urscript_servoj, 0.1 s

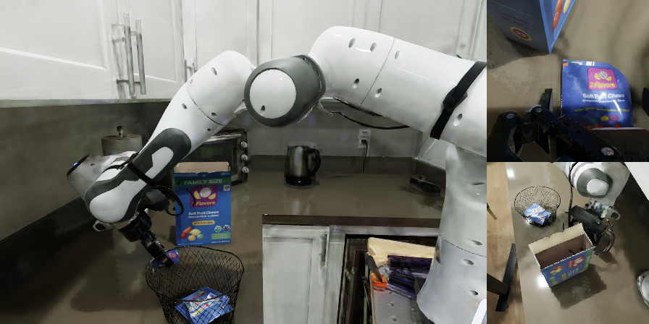R joints 4 68 0 -61 -24 106 -37, 665 -48 6, -33 -43 -84, -80 59 1, 88. Camera 204 519 447, 36 -90 -23, -93 -37 0
servoj([0.0741, 1.1887, 0.0021, -1.0608, -0.4236, 1.8422, -0.6539])
rq_move(0)

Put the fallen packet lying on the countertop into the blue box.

servoj([0.0814, 1.1901, -0.0032, -1.0588, -0.4277, 1.8393, -0.6517])
rq_move(1)
